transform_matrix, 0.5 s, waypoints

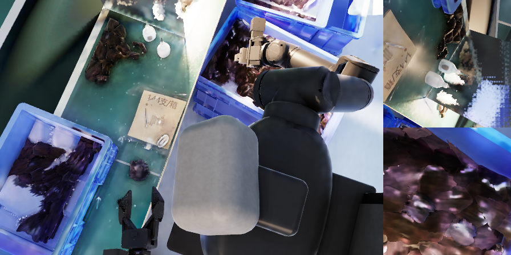R 116 -572 -140, 17 -30 -94, -96 -27 -9, 21. L 273 55 160, 35 -91 -25, -83 -42 37, 73. Camera 129 35 1084, 7 -21 -98, -94 -33 0
right matrix: 0.221 -0.960 0.174 0.116 -0.915 -0.266 -0.303 -0.572 0.337 -0.092 -0.937 -0.140; gripper: 0.021
left matrix: 0.437 -0.830 0.345 0.273 -0.076 -0.416 -0.906 0.055 0.896 0.370 -0.245 0.160; gripper: 0.073

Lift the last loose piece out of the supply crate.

right matrix: 0.191 -0.976 0.105 0.117 -0.886 -0.217 -0.410 -0.600 0.423 -0.014 -0.906 -0.191; gripper: 0.020
left matrix: 0.396 -0.895 0.208 0.262 0.155 -0.158 -0.975 -0.008 0.905 0.418 0.076 0.192
